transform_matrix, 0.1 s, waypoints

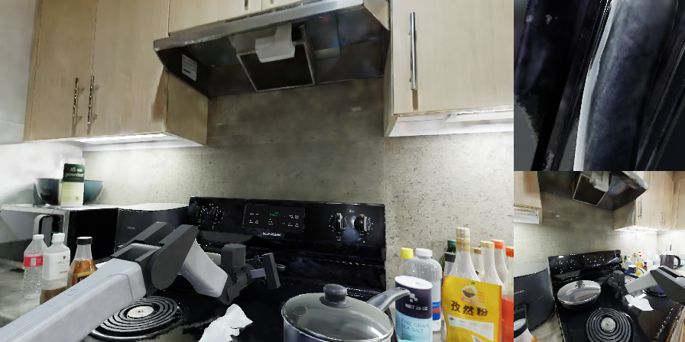R 734 -118 63, 98 -21 -2, -8 -28 -96, 17. Camera -135 -333 317, 97 22 8, 22 -98 3
matrix: -0.200 -0.080 0.976 0.734 -0.936 -0.279 -0.215 -0.118 0.290 -0.957 -0.019 0.063; gripper: 0.017

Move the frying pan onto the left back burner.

matrix: -0.182 -0.091 0.979 0.732 -0.940 -0.275 -0.200 -0.118 0.288 -0.957 -0.035 0.058; gripper: 0.000
